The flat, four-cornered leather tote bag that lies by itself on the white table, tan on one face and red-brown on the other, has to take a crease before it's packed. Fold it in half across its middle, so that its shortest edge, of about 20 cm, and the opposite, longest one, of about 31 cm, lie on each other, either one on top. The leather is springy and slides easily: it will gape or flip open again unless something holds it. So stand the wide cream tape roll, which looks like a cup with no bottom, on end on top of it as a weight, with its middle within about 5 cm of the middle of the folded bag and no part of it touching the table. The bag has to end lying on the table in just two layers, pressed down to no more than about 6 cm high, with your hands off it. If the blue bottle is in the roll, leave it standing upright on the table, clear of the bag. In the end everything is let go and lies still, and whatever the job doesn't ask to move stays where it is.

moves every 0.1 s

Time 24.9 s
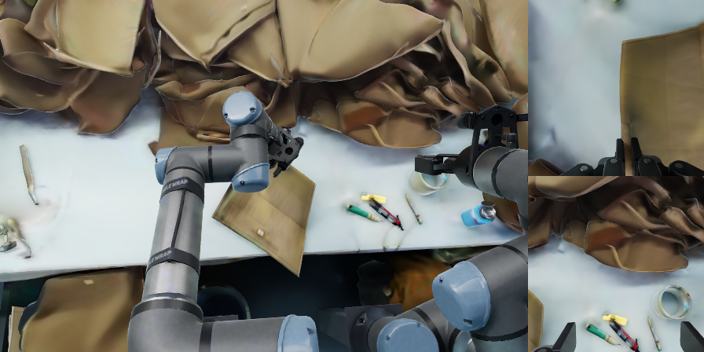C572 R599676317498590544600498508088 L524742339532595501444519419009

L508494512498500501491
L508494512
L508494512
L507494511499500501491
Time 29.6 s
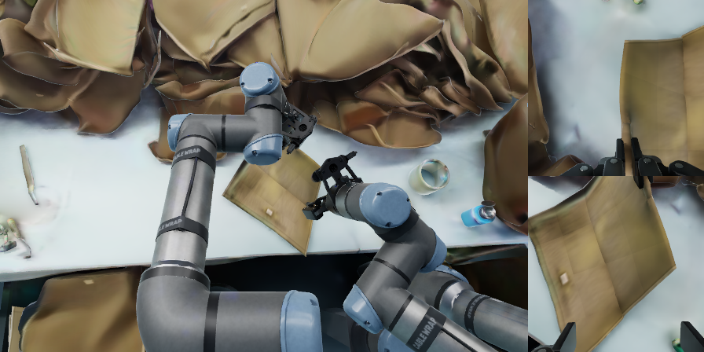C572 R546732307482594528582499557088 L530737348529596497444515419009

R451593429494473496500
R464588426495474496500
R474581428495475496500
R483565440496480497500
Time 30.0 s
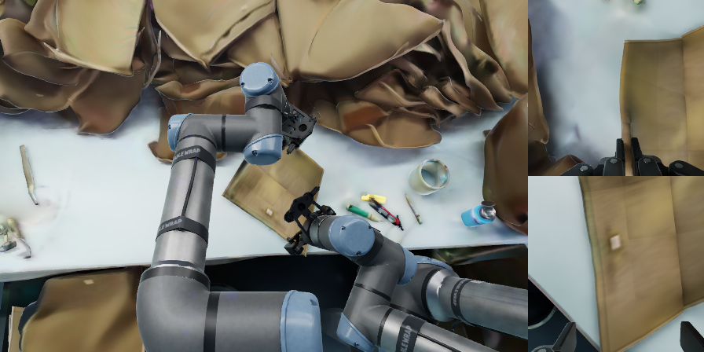C572 R536753290480596519568500574088 L530737348529596497444515419009

R491543458497486498500
R496525475498491499500
R499513487499495499500
R499506494
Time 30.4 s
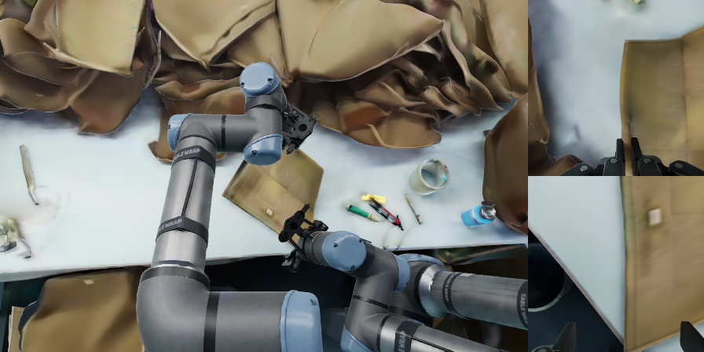C572 R534761283479597516561500580088 L530737348529596497444515419009

R500503497
R500502498
hold
hold
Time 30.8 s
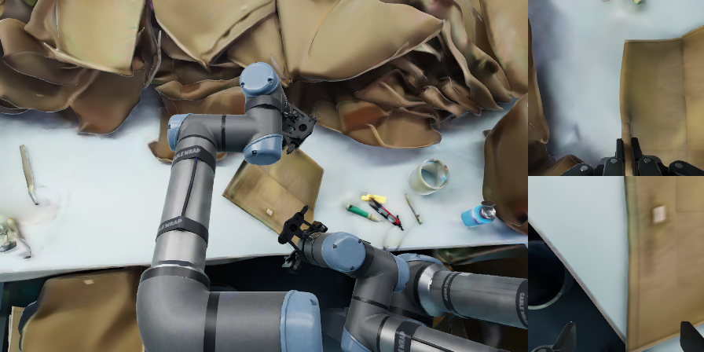C572 R534762282480597515560500580088 L530737348529596497444515419009

hold
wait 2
R499504502500501500460
R498507502500501501460
R498511503500501501460
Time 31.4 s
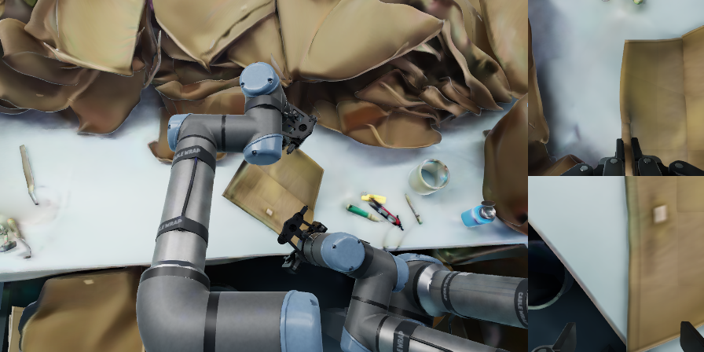C572 R534763282479597515560500580080 L530737348529596497444515419009

R498512503
R498513503500500500460
R498512503500500500468
R498511503500500500479
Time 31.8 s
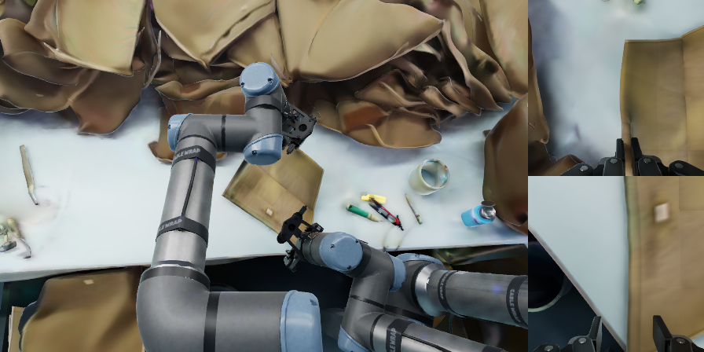C572 R533766283479597515560500580041 L530737348529596497444515419009

R498510502500500500479
R498509502500500500491
R498508502
R499507502
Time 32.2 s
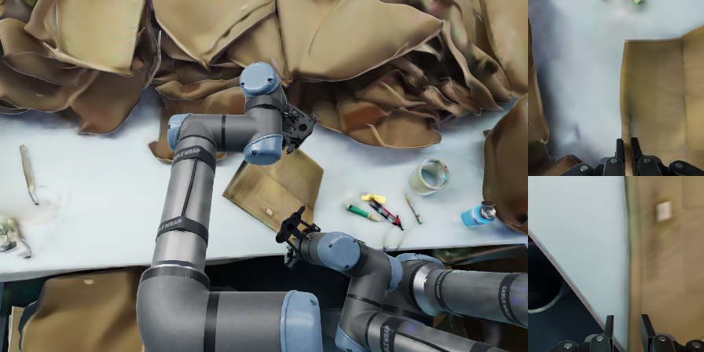C572 R533768283479597515560500580026 L530737348529596497444515419009

R499507502
R499506502
R499506501
R499505501
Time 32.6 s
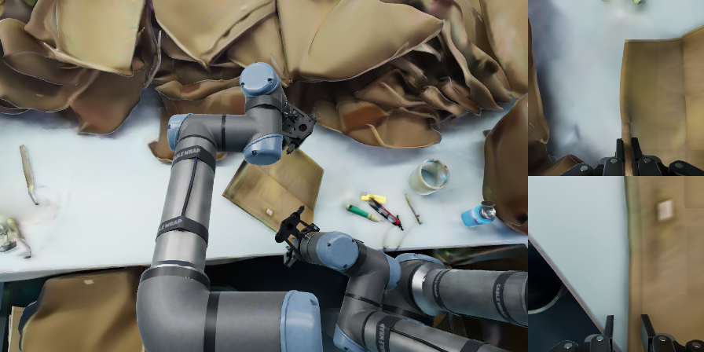C572 R532769284479597515560500580026 L530737348529596497444515419009

R499504501
R499504501
R500504501
R500504501
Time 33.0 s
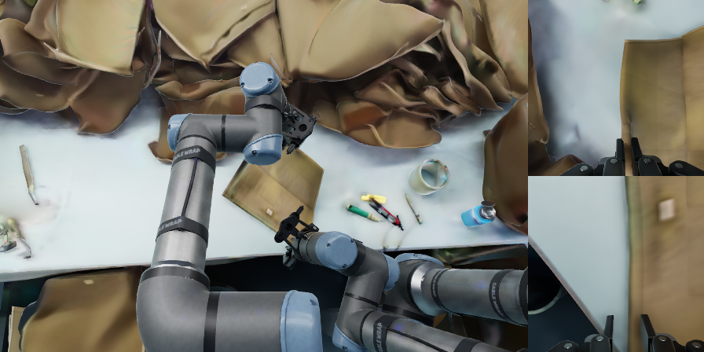C572 R532770284479597515560500580026 L530737348529596497444515419009

R500504501
R500504501
R500504501
R500504501500501500474
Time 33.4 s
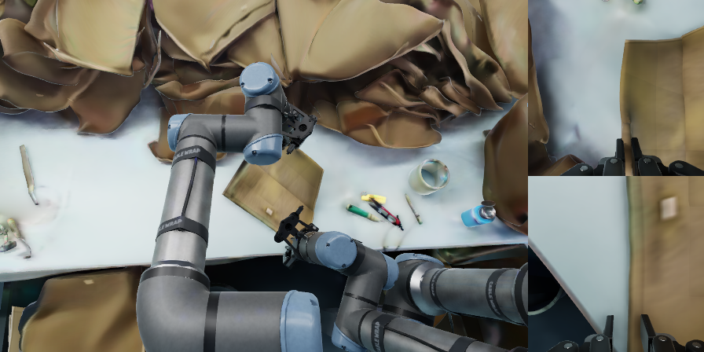C572 R532771284479597515560500580026 L530737348529596497444515419009

R500504500500501500474
R501503500500501500474
R501503500
R504501500500500499487
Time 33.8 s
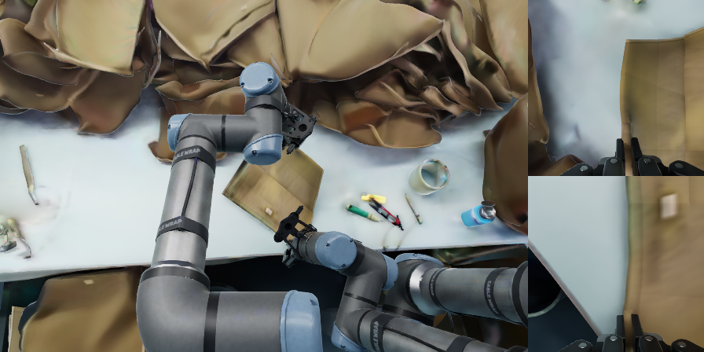C572 R532771284478596516560501580009 L530737348529596497444515419009

R503501501500500499491
R503501501500500499491
R503501501500500499491
R503501500
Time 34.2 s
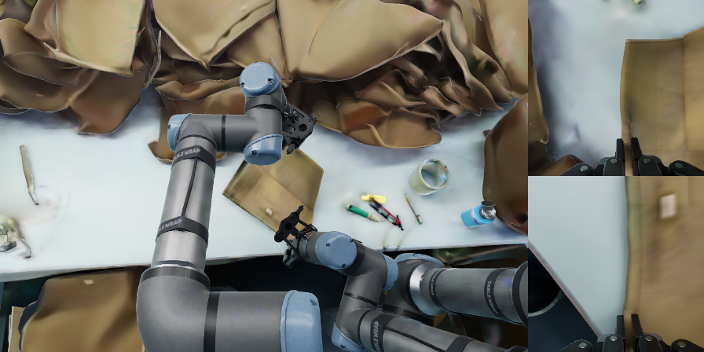C572 R532771284479596516560500580009 L530737348529596497444515419009

R502501500
R502501500
R502501500
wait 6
L496499496
L491498492501500499491
L487498488
L484498485502501498491
L482498484
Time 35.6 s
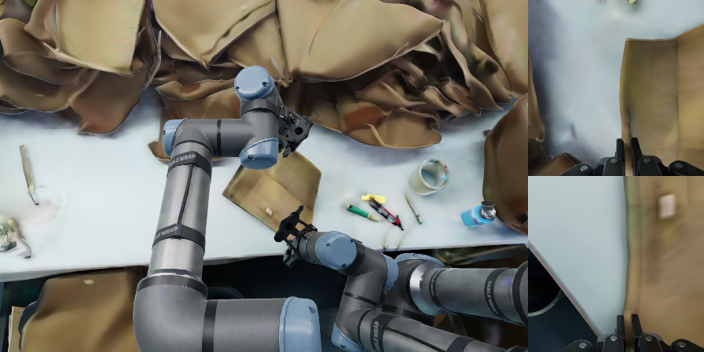C572 R532771284479596516560500580009 L527737346530595498444516419009

L482498484502501498491
L481497484502500498491
L484498486
L484499485502500499491
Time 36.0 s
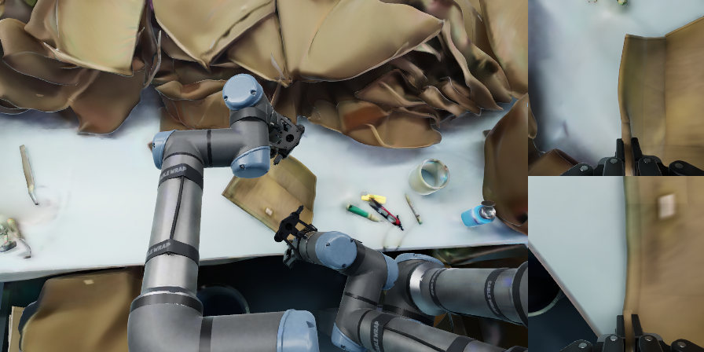C572 R532771284479596516560500580009 L523736342531595499444518419009

L484500485502500499491
L483501484503501499491
L482502483503501498491
L482502483503501498491
